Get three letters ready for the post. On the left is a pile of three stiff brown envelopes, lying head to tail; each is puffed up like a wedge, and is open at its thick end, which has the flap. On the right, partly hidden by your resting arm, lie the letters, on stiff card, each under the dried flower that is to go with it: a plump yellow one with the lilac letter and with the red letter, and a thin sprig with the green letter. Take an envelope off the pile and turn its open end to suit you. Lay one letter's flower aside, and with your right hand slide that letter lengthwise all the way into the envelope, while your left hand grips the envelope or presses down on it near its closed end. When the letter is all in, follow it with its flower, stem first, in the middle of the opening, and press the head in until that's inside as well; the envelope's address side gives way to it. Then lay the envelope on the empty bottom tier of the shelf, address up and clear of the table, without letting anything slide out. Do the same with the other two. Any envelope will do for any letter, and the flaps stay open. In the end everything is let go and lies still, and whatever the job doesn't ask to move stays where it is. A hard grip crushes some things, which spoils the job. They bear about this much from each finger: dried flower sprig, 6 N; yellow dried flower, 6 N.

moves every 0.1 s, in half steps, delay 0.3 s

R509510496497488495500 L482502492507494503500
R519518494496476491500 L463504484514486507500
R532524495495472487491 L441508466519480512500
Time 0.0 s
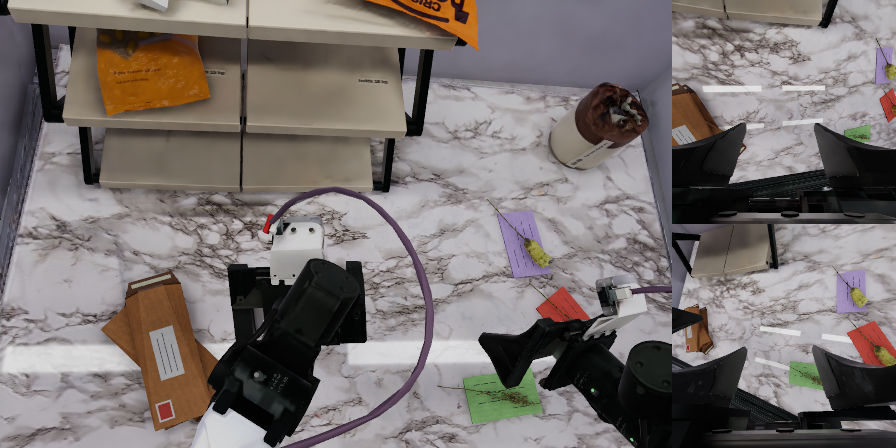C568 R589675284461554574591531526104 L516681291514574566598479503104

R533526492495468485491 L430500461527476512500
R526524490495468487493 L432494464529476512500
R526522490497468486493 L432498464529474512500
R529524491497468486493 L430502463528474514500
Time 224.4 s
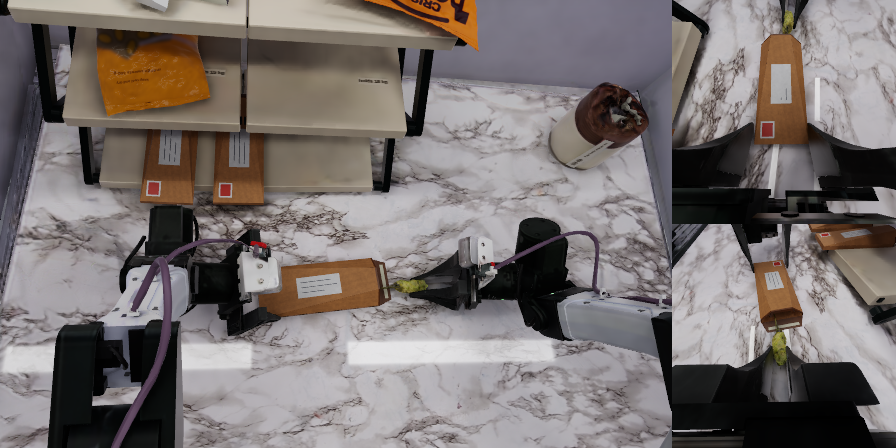C568 R562712306404527501499495600018 L511713303590541514515500401080

R514504454487482497490 L548502467500518492490
R521504458487484497490 L542502468500514492490
R524502462487488497490 L535502472500512492490
R517502465487490497490 L525502476500510492490
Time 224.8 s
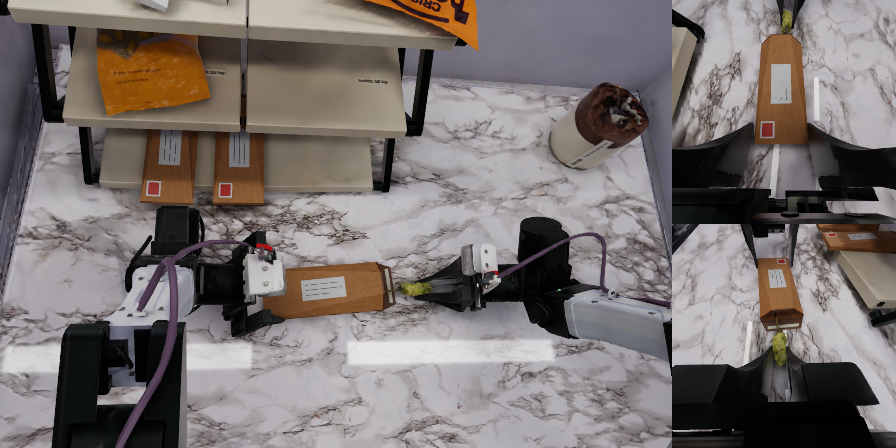C568 R565712305404529498495492600018 L513713302591540511511500401080

R517502474488494494490 L520500481501508494490
R517500484490496494490 L514502482501506494490
R521500493492498494490 L512502483499506496490
R517498494494500493490 L511502485
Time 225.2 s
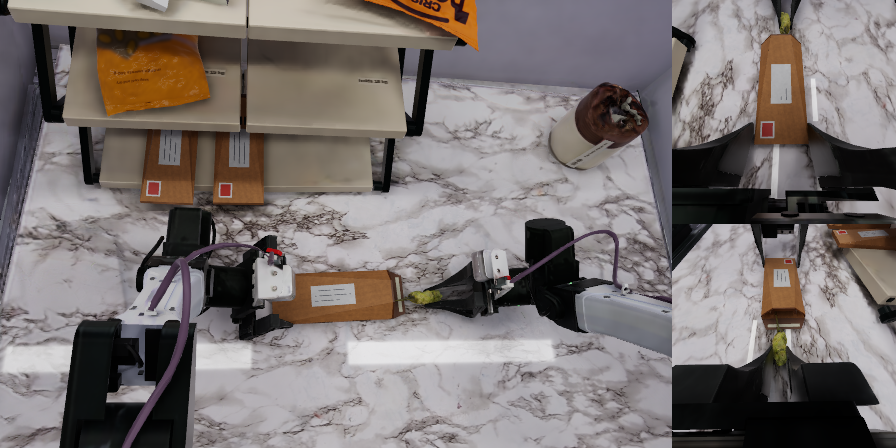C568 R568712301405529492490495599018 L516713300592538508508500400080

R516496498496502493514 L508502488
R517494504498502492500 L504502489
R519494510498502492496 L500502492
R518490514503502493488 L499502494
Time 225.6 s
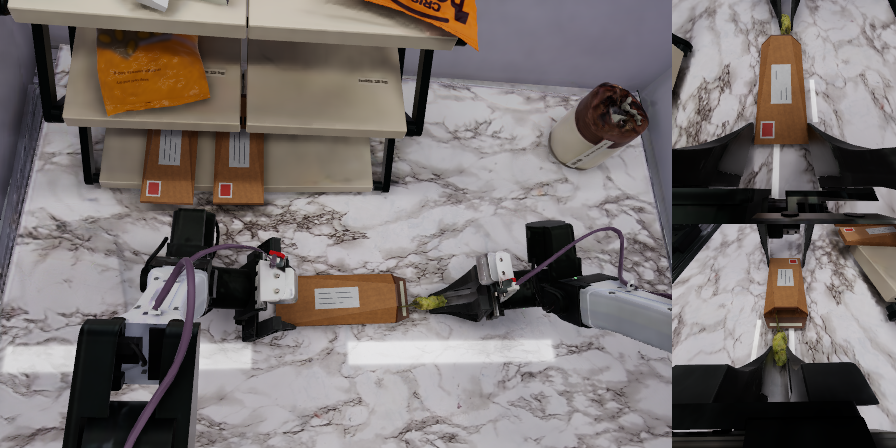C568 R570712300405529490489497599019 L518712299593537506506500400080

R512490516503502493490 L499502496
R505492513503502493500 L499502496
R501490512503502495500 L499502496
R501490514505502495500 L499502496
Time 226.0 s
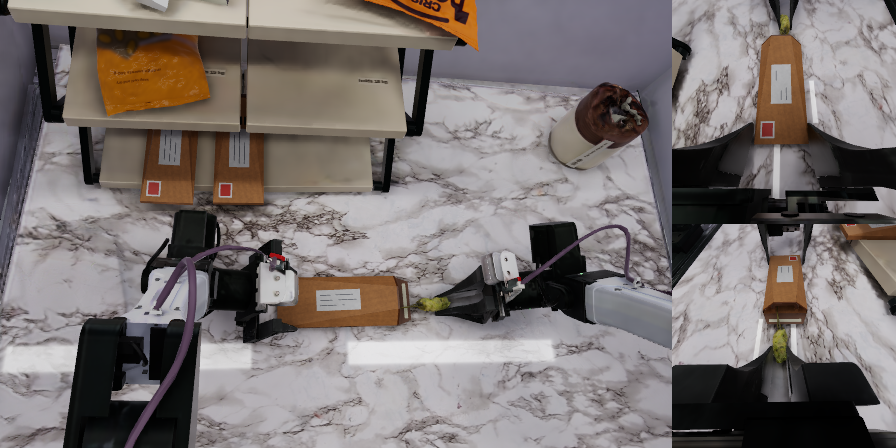C568 R573712299405530490489499599019 L518712299593536505505501400080

R502490516505502495500 L499502496
R501490514505502495500 L499502496
R501492512505502497500 L499502496
R501494506 L499502496
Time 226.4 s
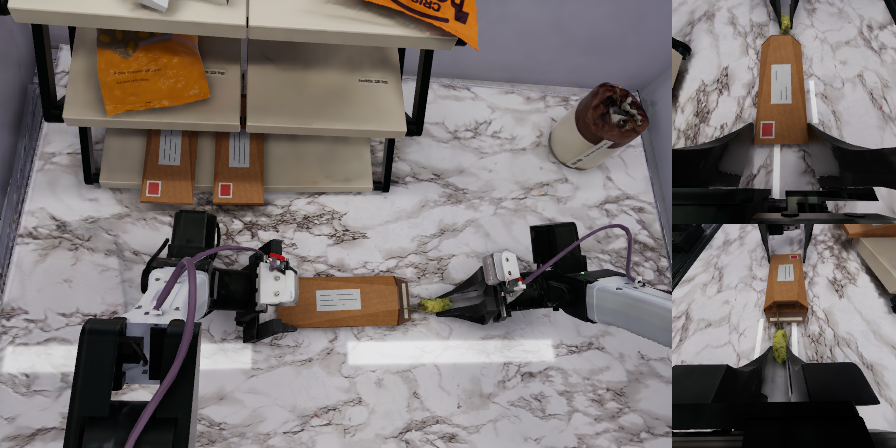C568 R573712299405530489489500599019 L518712299593536505505501400080

L499502496
L499502496
L499502496
L499502496
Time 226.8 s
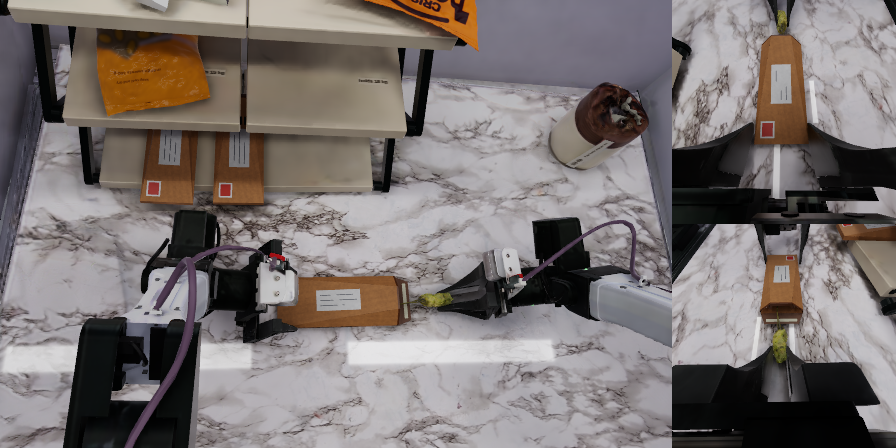C568 R573711301406532491490497599019 L518712299593536505505501400080

L499502496
R498500500499500504500 L497504497497498507490
R498496502500500508500 L495508495496498511490
R500498502500500508500 L497506495497498513490
R502500498498502511500 L497502497499500513490
R501502494496500509500 L497502497499500513490
R500502490494500510500 L495502497499498513490
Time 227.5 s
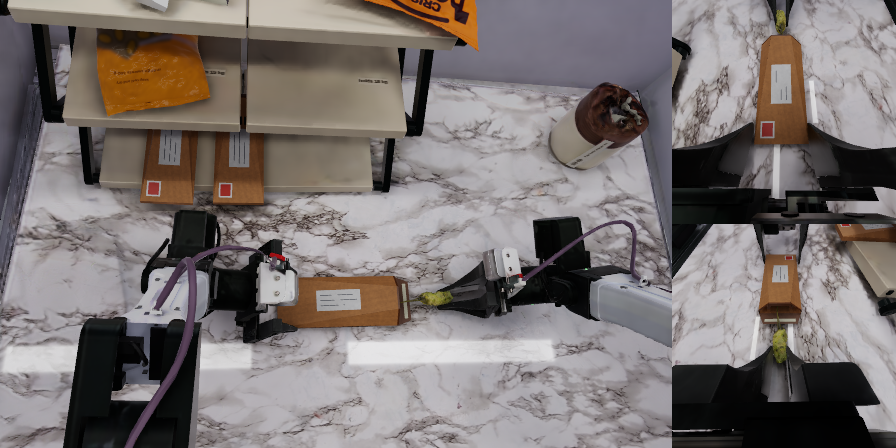C568 R573710302406532492490495599019 L518712299593537505505500400080

R488500491494498508500 L496502499498498511490
R478500495494500508500 L494502499498498511490
R470502493493500506500 L494500499500498510490
R464504488493498504500 L494502499500498510490
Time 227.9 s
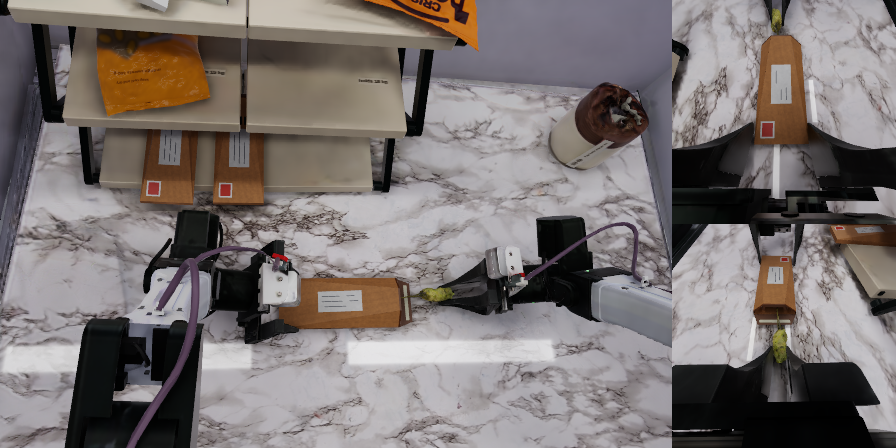C568 R573710304405531494492494599019 L519712298593537505505500400080

R457508483492498502500 L494500499500498510490
R460510485494498499500 L494502499500498510490
R466514485493500497500 L494502499500498510490
R470516486495500495500 L494502499500498510490
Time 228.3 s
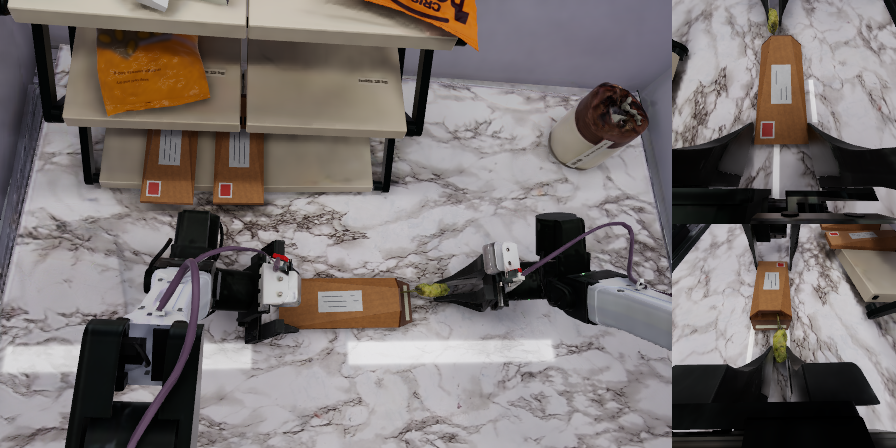C568 R569709304405529494492494600019 L519712298593537505505500400080

R475516487495500495500 L494502499500498510490
R476518485495500495500 L494500499500498510490
R478518483495500495500 L494502499500498510490
R478516483 L494500499500498510490
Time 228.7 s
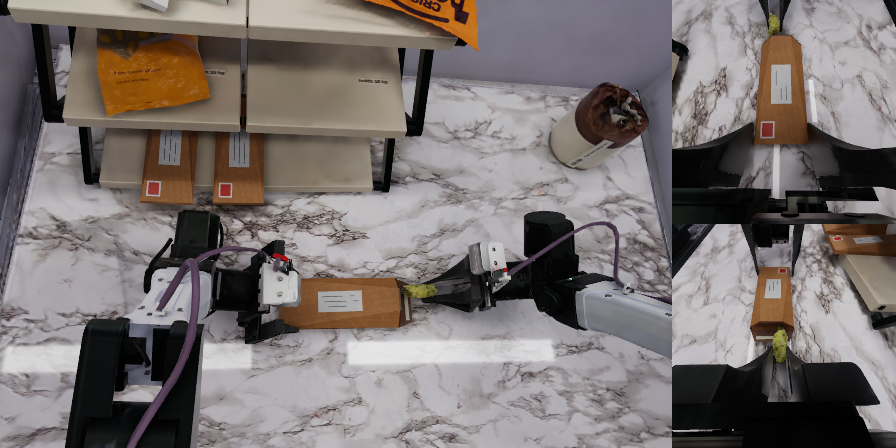C568 R565709304405530494492495600019 L519712298593537505505500400080

R481516482 L494502499500498510490
R486514485 L494502499500498510490
R491512488 L494502499500498510490
R493512489 L494502499500498510490
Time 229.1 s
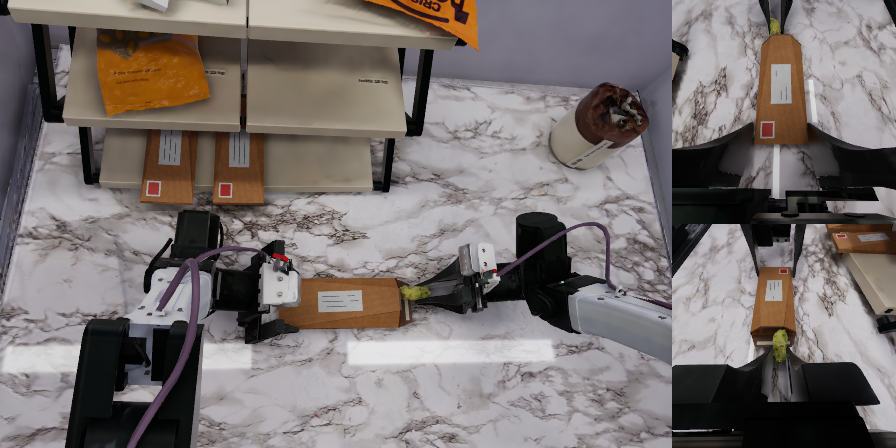C568 R562709303405532494492496600019 L519712298593537505505500400080

R495512489 L494502499500498510490
R495512489 L494502499500498510490
R495512489 L494500499500498510490
R496510491 L494502499500498510490
